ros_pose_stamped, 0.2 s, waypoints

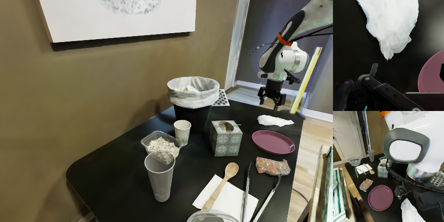R 373 -380 130, -1 1 -100, -88 47 1, 89. Camera 209 603 553, 63 -63 -46, -72 -69 -3
pose: {position: {x: 0.3734, y: -0.3801, z: 0.1296}, orientation: {x: 0.513, y: -0.858, z: -0.005, w: 0.001}}
gripper: {position: 0.0886}

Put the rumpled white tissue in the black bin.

pose: {position: {x: 0.3851, y: -0.3985, z: 0.1076}, orientation: {x: 0.498, y: -0.867, z: 0.000, w: 0.000}}
gripper: {position: 0.0881}
